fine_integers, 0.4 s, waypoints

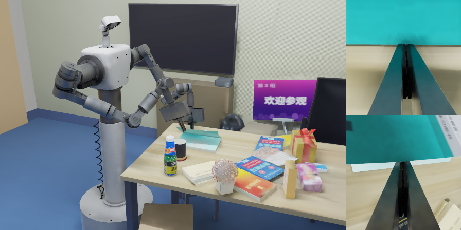R 471 58 120, 40 12 -91, 92 -2 40, 0. L 475 241 19, 11 -6 -99, -99 1 -11, 0. Camera 1034 -1675 877, -32 88 -34, 94 34 0
47117,5822,12020,20338,20433,5581,0,47487,24130,1921,-21774,22092,-1815,0

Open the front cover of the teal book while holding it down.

47231,8808,15969,20490,21206,7040,0,50511,24398,5893,-24507,20374,-2211,4172
